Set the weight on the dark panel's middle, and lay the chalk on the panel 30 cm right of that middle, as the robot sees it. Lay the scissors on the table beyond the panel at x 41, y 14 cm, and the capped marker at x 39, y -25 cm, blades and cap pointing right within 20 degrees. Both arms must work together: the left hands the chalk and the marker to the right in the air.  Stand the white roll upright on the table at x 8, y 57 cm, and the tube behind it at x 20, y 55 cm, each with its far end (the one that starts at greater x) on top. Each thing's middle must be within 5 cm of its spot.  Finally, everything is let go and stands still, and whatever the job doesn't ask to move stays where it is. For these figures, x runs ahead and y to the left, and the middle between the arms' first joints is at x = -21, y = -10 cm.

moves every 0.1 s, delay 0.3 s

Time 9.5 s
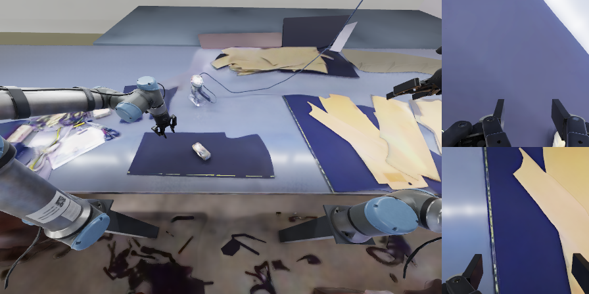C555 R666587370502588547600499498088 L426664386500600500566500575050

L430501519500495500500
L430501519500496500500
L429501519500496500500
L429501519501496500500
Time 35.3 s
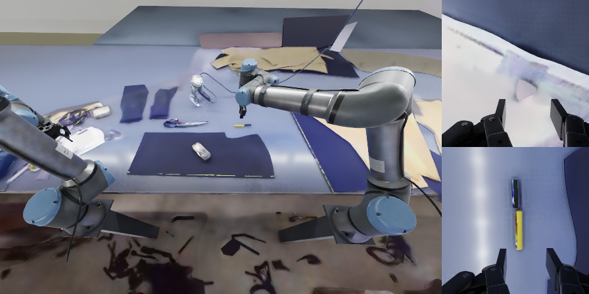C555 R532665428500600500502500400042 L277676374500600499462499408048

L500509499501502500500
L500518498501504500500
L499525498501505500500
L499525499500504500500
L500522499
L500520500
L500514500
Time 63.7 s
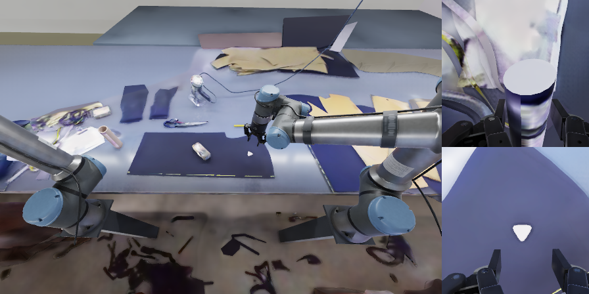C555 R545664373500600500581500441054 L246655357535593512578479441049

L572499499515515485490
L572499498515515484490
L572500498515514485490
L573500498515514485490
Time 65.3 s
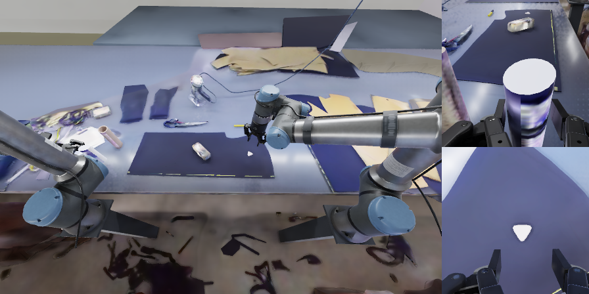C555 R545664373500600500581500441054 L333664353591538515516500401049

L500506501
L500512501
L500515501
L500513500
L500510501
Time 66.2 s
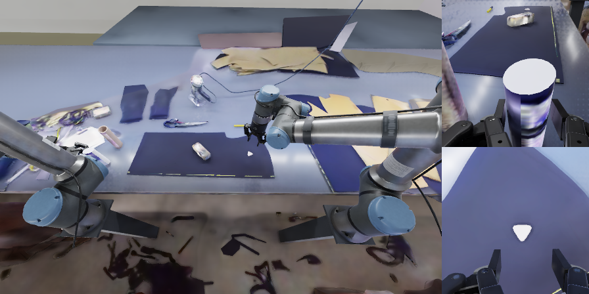C555 R545664373500600500581500441054 L333670353591538514516500401049

hold
L500500500500499500532
L500500500500499500532
L500500500500500500532
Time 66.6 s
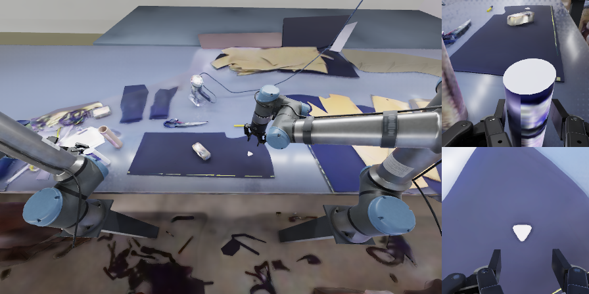C555 R545664373500600500581500441054 L333672354591538514516500401049

L500500500500500500526
L491496498500500500513
L482492496
L466485494
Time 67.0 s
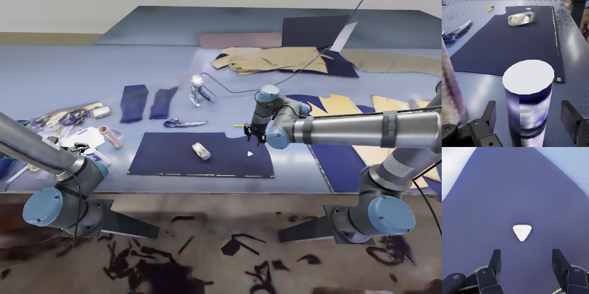C555 R545664373500600500581500441054 L333671354591538515516500401074

L458482493
L453473492
L455467492
L464465494
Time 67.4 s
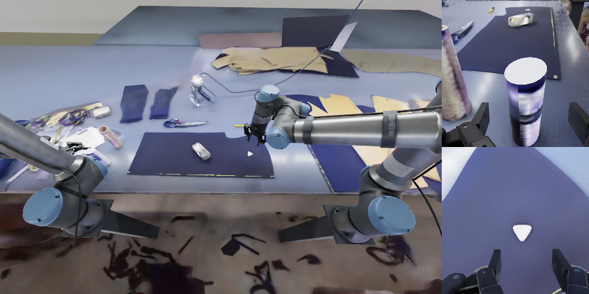C555 R545664373500600500581500441054 L325668352591538515516500401080

L472467496
L483475497
L487481498
L494491499
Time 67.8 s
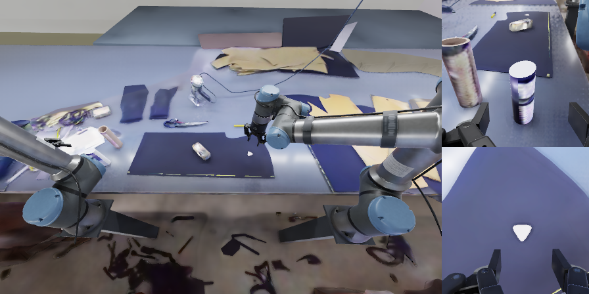C555 R545664373500600500581500441054 L310656350591538515516500401080

L497495499
hold
hold
hold
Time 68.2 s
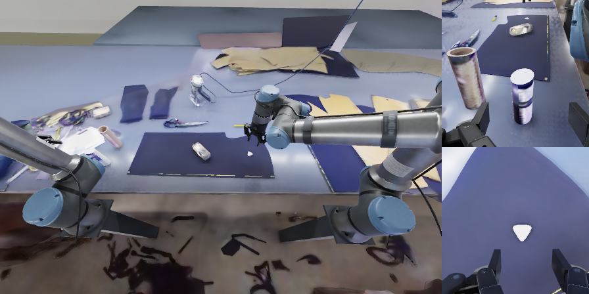C555 R545664373500600500581500441054 L305650349591538515516500401080

hold
hold
hold
hold
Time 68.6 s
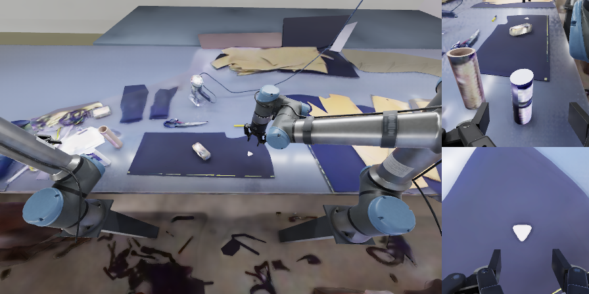C555 R545664373500600500581500441054 L305650349591538515516500401080

hold
hold
hold
hold
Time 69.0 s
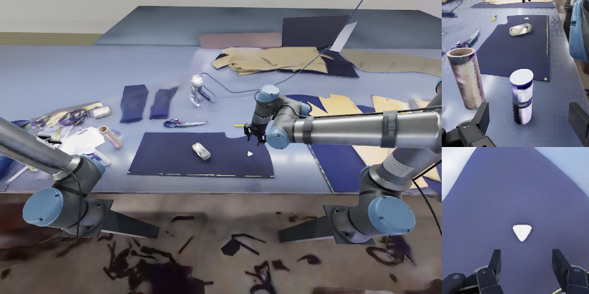C555 R545664373500600500581500441054 L305650349591538515516500401080

hold
hold
hold
hold
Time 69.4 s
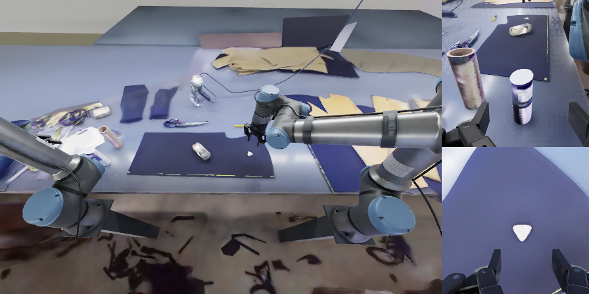C555 R545664373500600500581500441054 L305650349591538515516500401080

done
